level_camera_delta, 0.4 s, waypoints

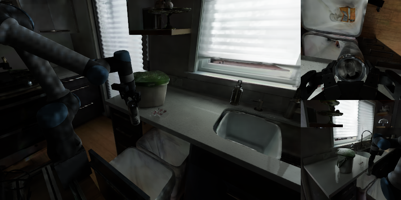R -116 400 758, 8 99 11, -87 2 49, 55. Camera 543, -1 44 90, 100 2 0

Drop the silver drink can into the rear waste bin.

R615576389517530493499
